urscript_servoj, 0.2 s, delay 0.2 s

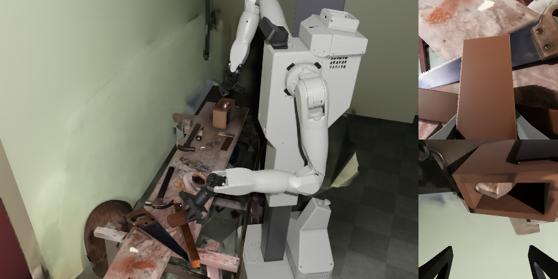R joints 9 -124 48 137 39 -16 47, 227 -550 217, 12 -48 -87, 64 71 -30, 75. L joints -9 7 8 -108 26 53 -23, 542 360 88, 67 22 -71, 32 -95 1, 42. Camera 575 1577 1328, -9 -82 -56, -99 11 0
servoj([0.1560, -2.1586, 0.8343, 2.3835, 0.6826, -0.2778, 0.8157]) # right
rq_move(42) # right
servoj([-0.1579, 0.1305, 0.1373, -1.8813, 0.4485, 0.9213, -0.4087]) # left
rq_move(137) # left

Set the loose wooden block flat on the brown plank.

rq_move(40) # right
servoj([-0.1809, 0.1550, 0.1212, -1.8435, 0.4625, 0.8485, -0.4169]) # left
rq_move(255) # left
